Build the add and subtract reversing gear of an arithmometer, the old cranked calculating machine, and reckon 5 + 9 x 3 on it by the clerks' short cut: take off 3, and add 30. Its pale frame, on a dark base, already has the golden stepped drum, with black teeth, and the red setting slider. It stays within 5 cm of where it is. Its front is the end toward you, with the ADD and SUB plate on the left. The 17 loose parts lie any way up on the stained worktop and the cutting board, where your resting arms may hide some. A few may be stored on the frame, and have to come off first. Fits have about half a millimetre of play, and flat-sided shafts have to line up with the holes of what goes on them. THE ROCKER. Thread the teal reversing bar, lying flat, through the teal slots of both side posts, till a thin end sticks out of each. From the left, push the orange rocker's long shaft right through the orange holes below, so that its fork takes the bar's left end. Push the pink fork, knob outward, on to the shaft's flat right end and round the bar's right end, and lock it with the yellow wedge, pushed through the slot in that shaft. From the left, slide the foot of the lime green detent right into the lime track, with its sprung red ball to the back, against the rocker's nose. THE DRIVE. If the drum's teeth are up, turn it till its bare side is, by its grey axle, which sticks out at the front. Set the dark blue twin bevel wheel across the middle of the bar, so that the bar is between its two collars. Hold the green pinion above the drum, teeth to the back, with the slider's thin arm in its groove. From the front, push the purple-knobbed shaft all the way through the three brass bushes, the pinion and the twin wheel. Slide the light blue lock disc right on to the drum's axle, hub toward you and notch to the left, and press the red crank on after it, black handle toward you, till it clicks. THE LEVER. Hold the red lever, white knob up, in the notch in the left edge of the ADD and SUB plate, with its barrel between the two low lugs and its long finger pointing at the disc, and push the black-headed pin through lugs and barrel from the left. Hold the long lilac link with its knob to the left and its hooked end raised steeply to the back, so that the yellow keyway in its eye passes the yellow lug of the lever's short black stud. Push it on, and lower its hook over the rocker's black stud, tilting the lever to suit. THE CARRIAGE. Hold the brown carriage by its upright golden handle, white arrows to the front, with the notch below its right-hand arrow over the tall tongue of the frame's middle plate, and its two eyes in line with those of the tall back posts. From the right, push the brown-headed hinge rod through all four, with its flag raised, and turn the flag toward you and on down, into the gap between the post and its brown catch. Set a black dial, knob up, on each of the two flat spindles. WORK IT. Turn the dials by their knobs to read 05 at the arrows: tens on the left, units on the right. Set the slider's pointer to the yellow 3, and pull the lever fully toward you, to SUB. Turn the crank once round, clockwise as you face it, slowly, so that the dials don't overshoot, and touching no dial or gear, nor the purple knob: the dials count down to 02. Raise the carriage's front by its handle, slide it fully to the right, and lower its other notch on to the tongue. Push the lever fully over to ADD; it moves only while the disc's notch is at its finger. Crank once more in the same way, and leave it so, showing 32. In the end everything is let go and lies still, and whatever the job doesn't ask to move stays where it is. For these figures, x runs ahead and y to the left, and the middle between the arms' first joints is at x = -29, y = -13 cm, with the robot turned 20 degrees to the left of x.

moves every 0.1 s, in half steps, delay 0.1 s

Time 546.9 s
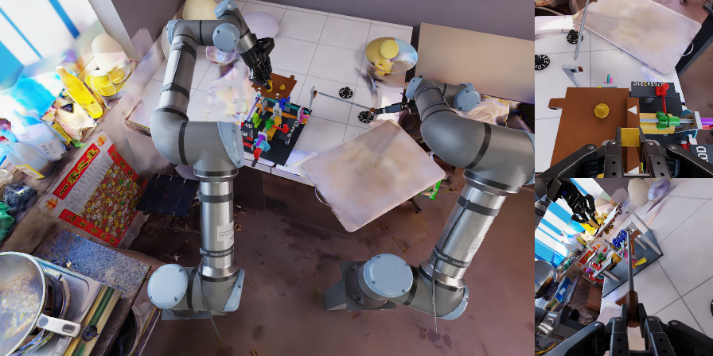C562 R606730446406534503529572564017 L500711464545587479457500410021

R486502506 L499526499
R489502506 L497520500
R486502506 L499518501
R486500506 L499516501
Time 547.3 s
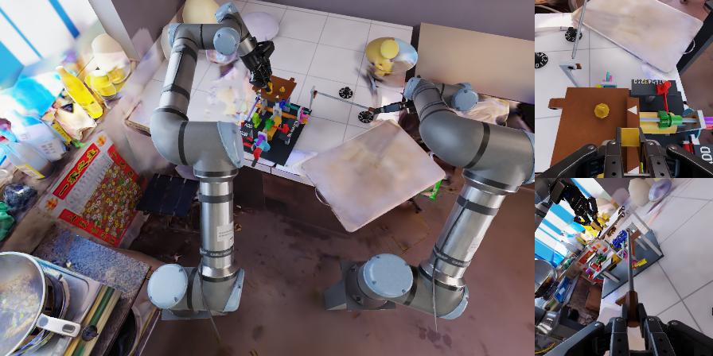C562 R604730447406534503528571564017 L500714464545587479457500410021

R486502506 L499512501
R486500506 L497514500
R486500506 L499514499
R486500506 L499514499
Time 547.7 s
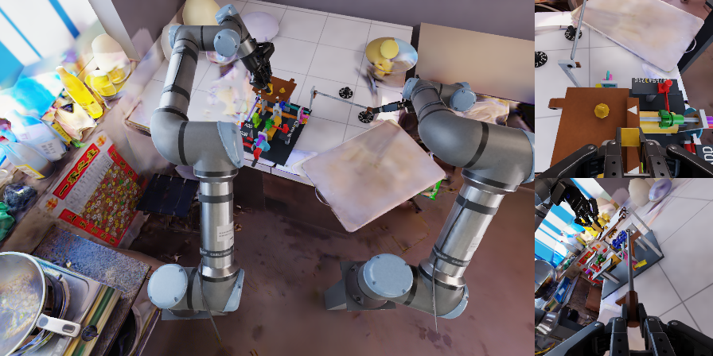C562 R603730448406534503528571564017 L500716464545587479457500410021

R486500506 L499512499
R486500506 L497510500
R488500505 L499510501
R490500505 L499510501
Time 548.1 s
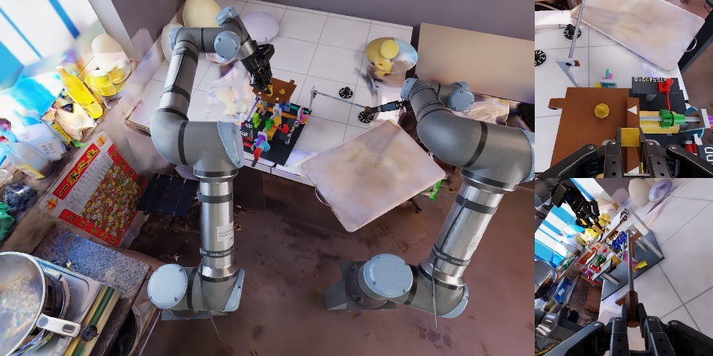C562 R601730448406534503528571564017 L500717464545587479457500410021

R490500505 L499508501
R490500505 L497506500
R490500505 L497506500
R490500505 L499504499
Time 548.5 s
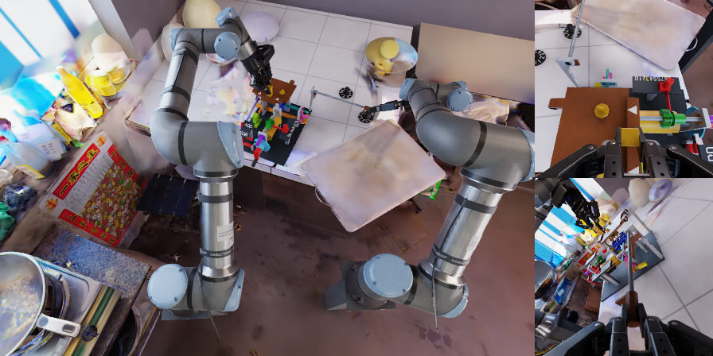C562 R600730449406534503528571564017 L500718464545587479457500410021

R492500503
R492500503
R492500503
R492500503
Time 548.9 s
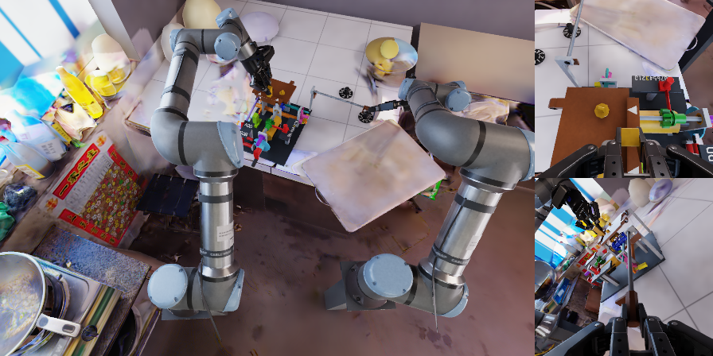C562 R600730449406534503528571564017 L499719464545587479457499410021

R490500505
R490500505
R492500503
R493500502
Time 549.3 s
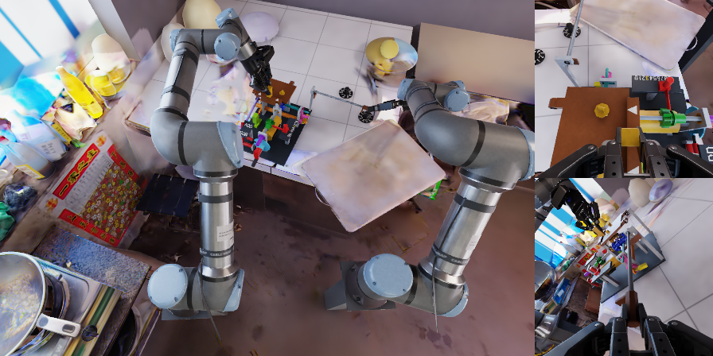C562 R599730450406534503528571564017 L499719464545587479457499410021

R496500502
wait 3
R488500505 L501504501
R478500510 L501508501
R468500515 L501510501
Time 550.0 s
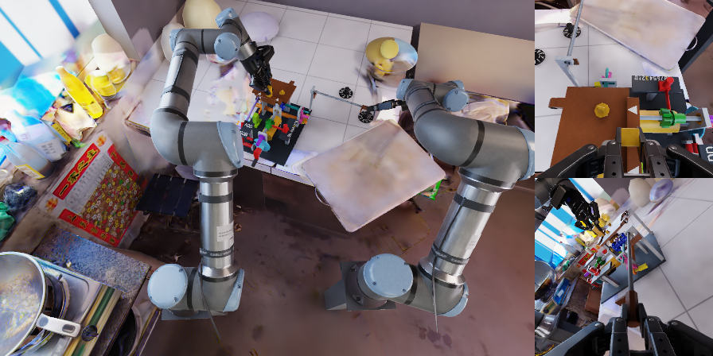C562 R598730450406534503528571564017 L499718464545587479457500410021

R464500516 L501514501
R470500513 L500514500
R471500514 L500514500
R472500513 L501514499
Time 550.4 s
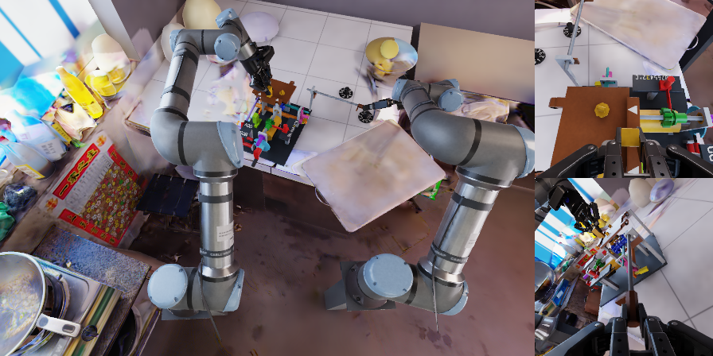C562 R594731452406534503528571564017 L499719464544587479457500409021

R474500511 L501514499
R474500511 L501512499
R475500510 L501510499
R477500511 L501506499
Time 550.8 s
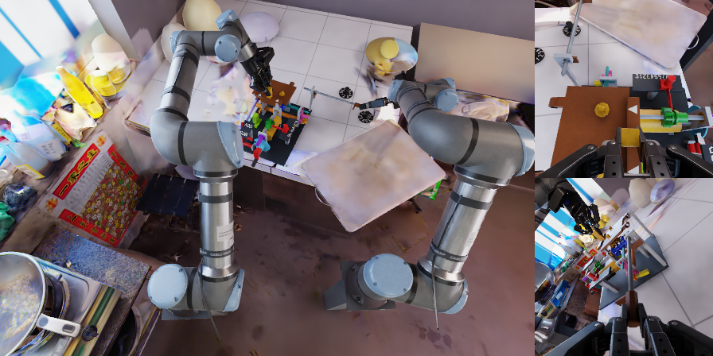C562 R591731453406534503528571564017 L499720464544587479457500409021

R478500510 L500504500
R481500510
R482500508
R483500507
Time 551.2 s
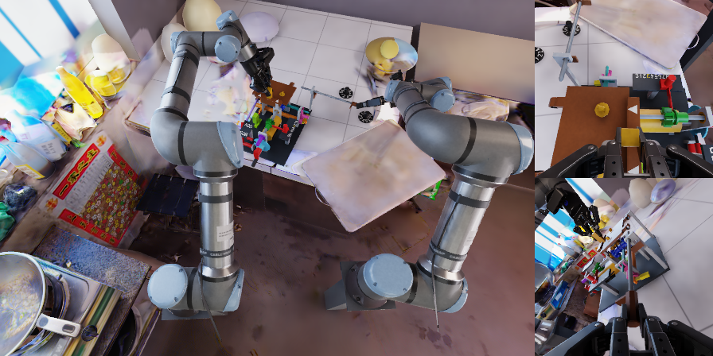C562 R588730455406534503528571564017 L499721464544587479458500409021

R485502508
R486502506
R488502505
R490502505
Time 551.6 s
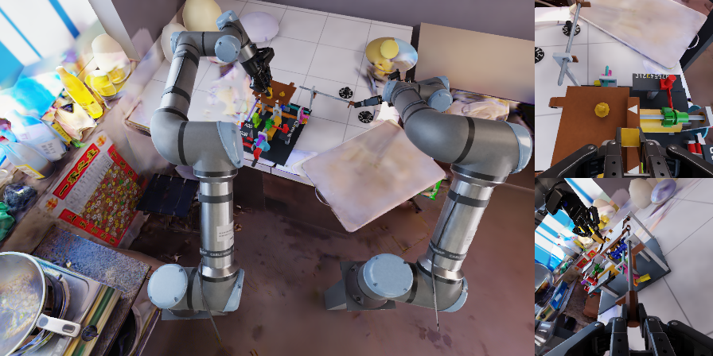C562 R586730456406534503528571565017 L499721464544587479457500409021

R492502503
R492502503
R492502503
R492502503
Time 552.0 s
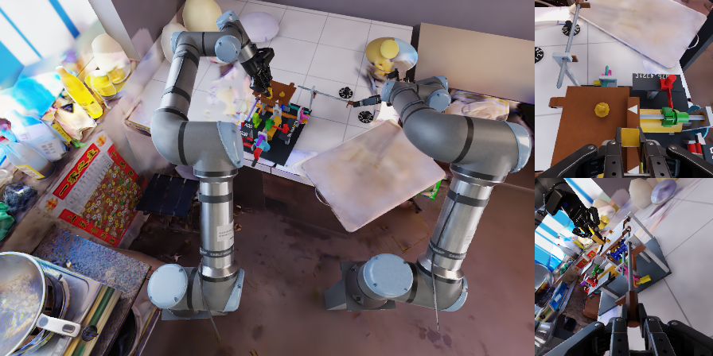C562 R585730456406534503528571565017 L499721464544587479457499410021

R492504503
R493504505
R495504503
R495504503
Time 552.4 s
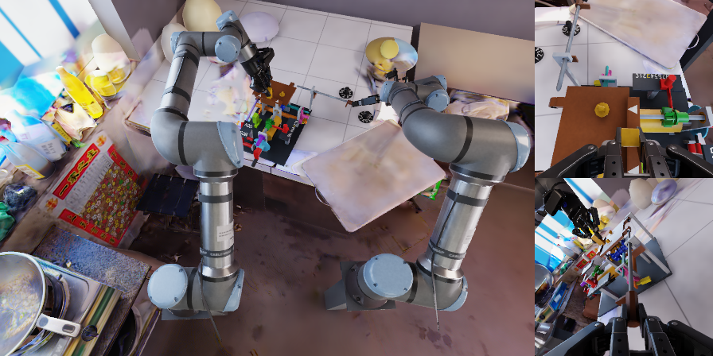C562 R584730457406534503528571565017 L499721464545587479457499410021

R493504502
R492504503
R492504503
R493504502
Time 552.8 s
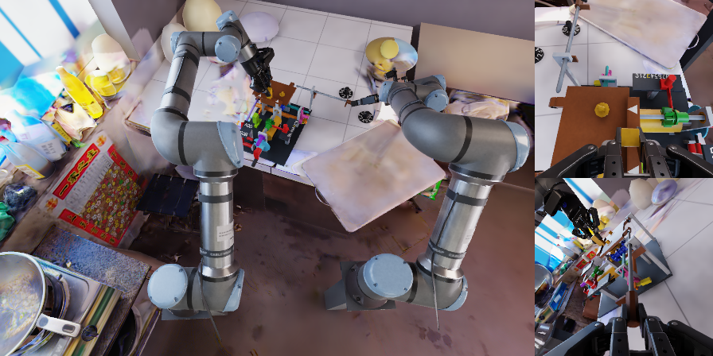C562 R583730457406534503528571565017 L499721464545587479457499410021

R496506502
R497506500
R500506500
R500506500
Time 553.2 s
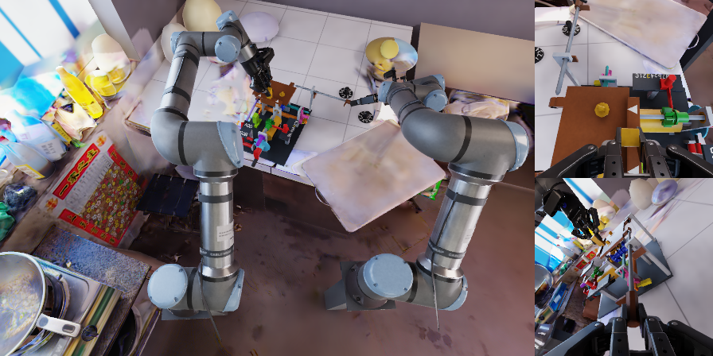C562 R582730457406534503528571565017 L499721464545587479457500410021

R500506500
R500504500
hold
hold
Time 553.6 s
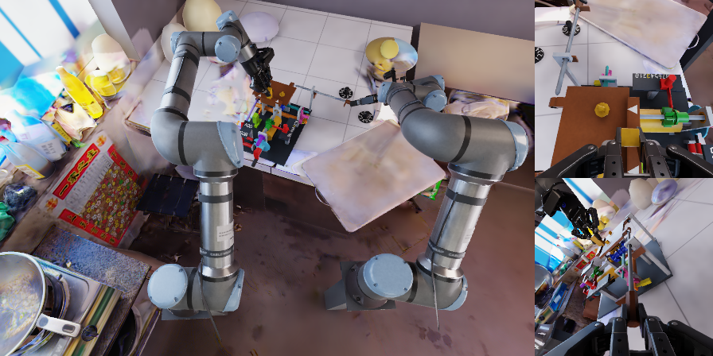C562 R582730457406534503528571564017 L499721464545587479457500410021

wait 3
R499500501 L500500500503500500490
R497500500 L500500500503500503490
R495500503
R492500503
R490500505
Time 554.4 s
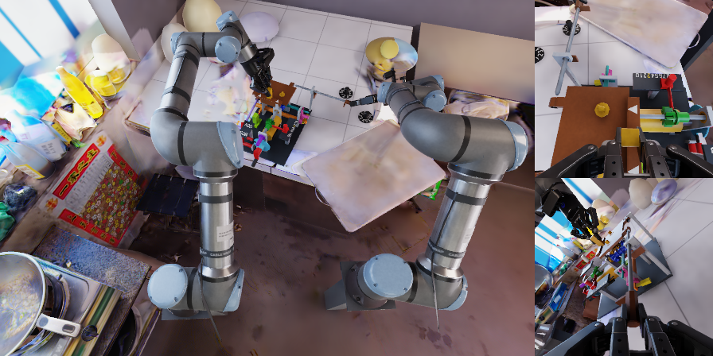C562 R582731458406534503528571564017 L499721464544587479458500409021

R490500505
R489500506
R490500505
R490500505
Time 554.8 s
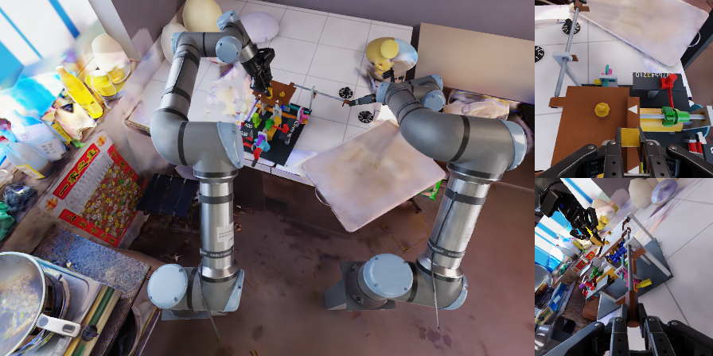C562 R581731458406535503528571564017 L499721464543588480457500410021

R492500503
R492500503
R492500503
R492500503
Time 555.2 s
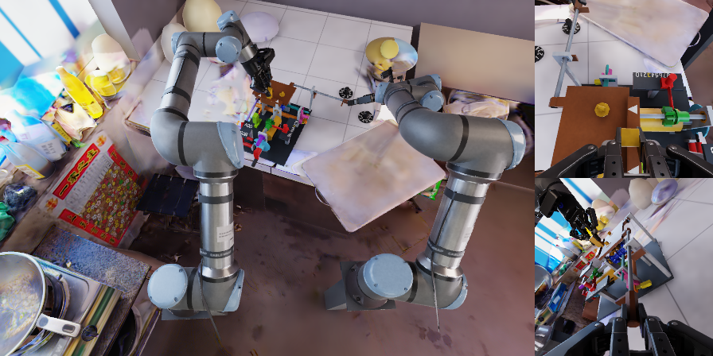C562 R580731459406535503528571564017 L499721464543588480457500410021

R492500503
R492500503
R492500503
R492500503
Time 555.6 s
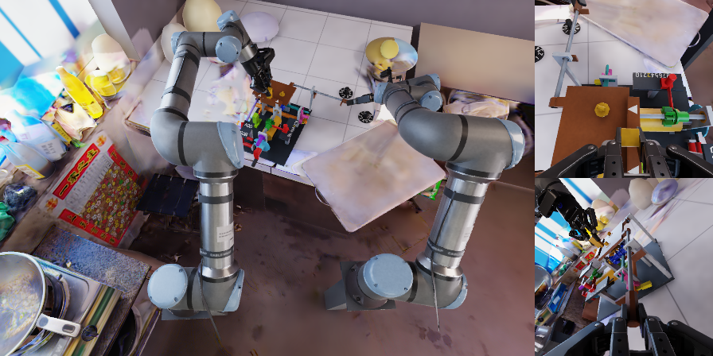C562 R579731459406535503528571564017 L499721464543588480457500409021

R492500503
R492500503
R495500503
R496500502
